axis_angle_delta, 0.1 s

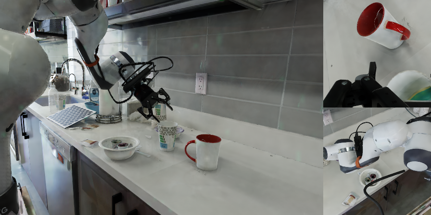R 588 226 161, 19 -83 -53, -70 26 -66, 69. Camera 29 -424 366, 63 75 -20, 77 -63 3

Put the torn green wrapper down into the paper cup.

position: -0.8 -0.4 0.2; rotation: 0.18 0.33 0.93 0.3; gripper: 7.0
